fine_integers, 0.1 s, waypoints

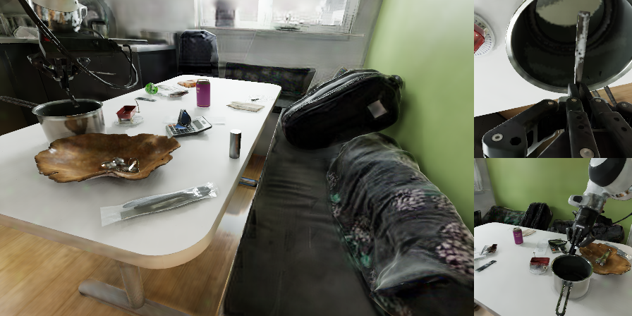R 478 288 173, 1 47 -88, -100 3 0, 7. Camera 260 -494 331, 70 53 -49, 63 -78 6
47767,28795,17303,-19122,19777,4788,667

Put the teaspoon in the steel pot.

47752,28801,11842,-19265,19817,4700,2
